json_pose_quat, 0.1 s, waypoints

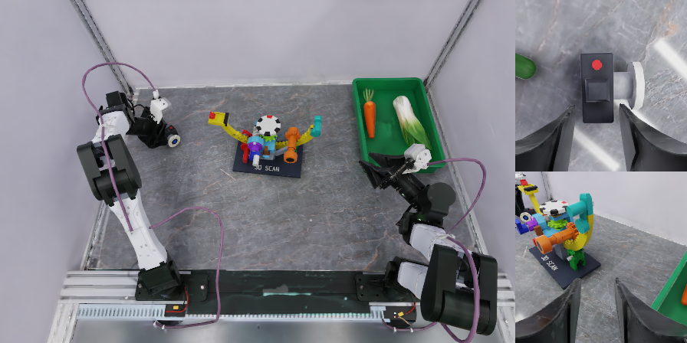R 295 -234 203, 75 64 15, 65 -76 0, 33. L 486 398 41, 46 -46 -76, -72 -70 -1, 44. Camera -149 24 948, 48 4 -88, 1 -100 -4
{"right": {"position": [0.295, -0.234, 0.203], "rotation": [0.262, -0.612, -0.226, -0.712], "gripper": 0.033}, "left": {"position": [0.486, 0.398, 0.041], "rotation": [0.132, 0.863, -0.366, 0.323], "gripper": 0.044}}

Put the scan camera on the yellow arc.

{"right": {"position": [0.295, -0.234, 0.202], "rotation": [0.262, -0.613, -0.225, -0.710]}, "left": {"position": [0.484, 0.399, 0.036], "rotation": [0.131, 0.868, -0.364, 0.311]}}
